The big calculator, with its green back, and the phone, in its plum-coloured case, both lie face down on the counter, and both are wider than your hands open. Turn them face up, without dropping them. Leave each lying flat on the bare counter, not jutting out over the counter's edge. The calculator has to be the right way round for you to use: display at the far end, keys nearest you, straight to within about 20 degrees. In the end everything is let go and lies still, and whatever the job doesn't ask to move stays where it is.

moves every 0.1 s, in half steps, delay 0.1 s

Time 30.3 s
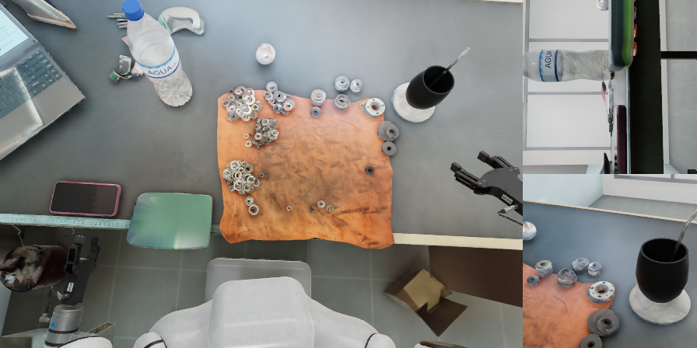C577 R610644293467557575593503538062e617633196 L405678251515500599500600500061e409627166

L546480456500522500500
L546480452498522500500
L552482463498524500500
L565484471498526500500
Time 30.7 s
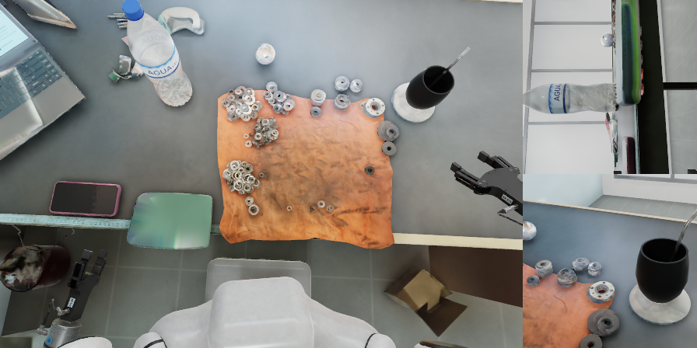C577 R610644293467557575593503538062e617633196 L414674244530500596500600500061e407625166

L555486479500522500500
L556490489500522500493
L558494499500522500493
L556494503500520500495e496490500
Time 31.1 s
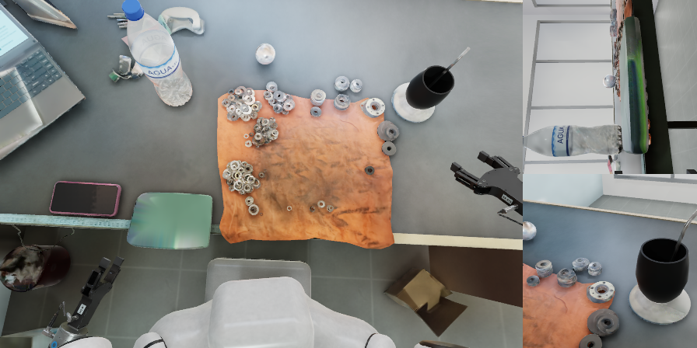C577 R610644293467557575593503538062e617633196 L426672241544500590500600500055e406622166

L532496500500510500500e502494496
L524498499500508500495
L528500501498510500495
L528498503498510500500
